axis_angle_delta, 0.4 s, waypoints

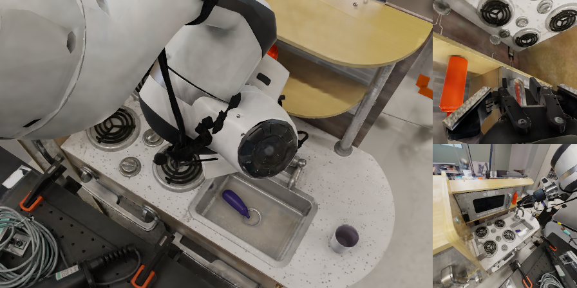R 607 -49 306, 50 56 -66, -75 66 -1, 40. Camera 232 -315 913, 40 28 -87, 57 -82 0

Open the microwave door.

position: 1.5 3.6 1.6; rotation: -0.07 0.92 0.37 1.4
